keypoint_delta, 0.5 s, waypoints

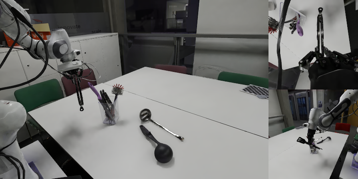R -406 362 984, 2 97 24, -95 9 -28, 28. Camera 643, -3 41 91, 100 6 0

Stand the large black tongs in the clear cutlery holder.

R585421369445454585498450600
